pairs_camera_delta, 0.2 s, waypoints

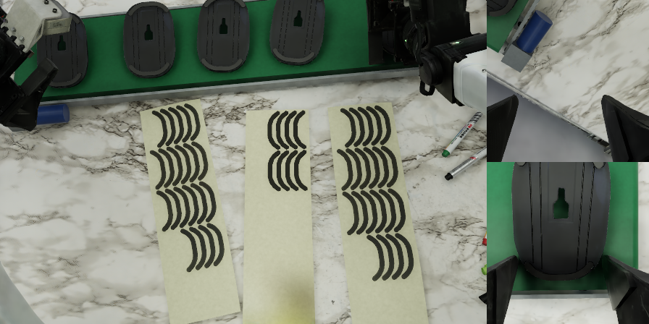R 257 -195 922, 2 -47 88, 99 -9 -7, 87. L -322 -89 821, 28 22 93, 66 66 -35, 87. Camera 852, -9 -38 -92

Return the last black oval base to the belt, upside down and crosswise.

R: position x=-4 y=+7 z=-15 grip=+1 | L: position x=+0 y=+0 z=+0 rotation rx=+0.1 ry=-0.1 rz=+0.0 grip=+1
